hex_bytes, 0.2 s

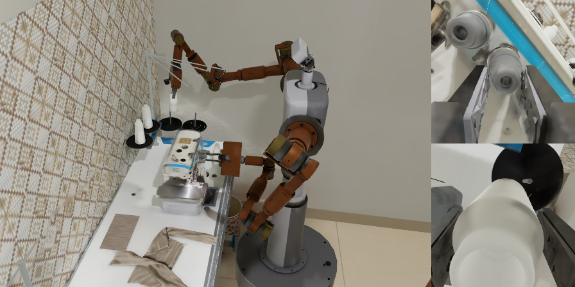R -214 989 1891, -15 99 -8, -16 6 99, 36. L -33 1137 1550, -99 0 14, 9 -75 66, 17. Camera 1330, 0 56 83, 100 0 0

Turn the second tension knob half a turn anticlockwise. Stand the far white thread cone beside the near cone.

7FD80F8098047FD81498B80280080680F7FF54FD44
